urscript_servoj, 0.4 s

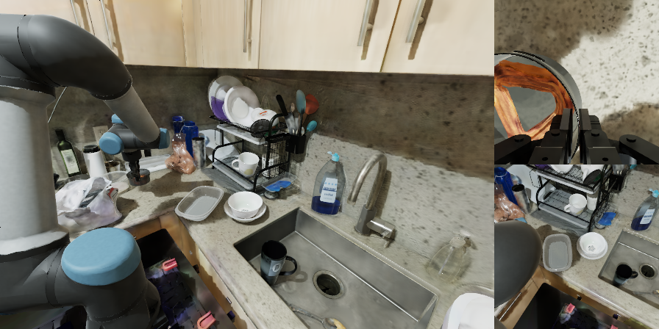R joints -124 -69 111 -140 -87 76, 207 558 105, 5 15 -99, -34 -93 -15, 5. Camera 3 -397 579, 63 66 -42, 73 -68 3
servoj([-2.1716, -1.2112, 1.9413, -2.4513, -1.5264, 1.3213])
rq_move(240)

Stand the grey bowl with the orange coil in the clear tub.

servoj([-2.2375, -1.2523, 1.9834, -2.4542, -1.5268, 1.3229])
rq_move(255)
